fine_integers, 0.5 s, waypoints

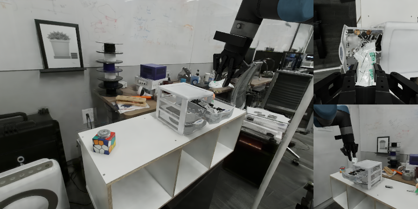R 564 -74 255, 18 0 -98, 98 -3 18, 26. Camera 288 477 375, 70 -60 -39, -63 -77 7
56391,-7439,25465,21638,20931,1918,2627

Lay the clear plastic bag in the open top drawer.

56396,-6165,20450,21638,20911,1907,2
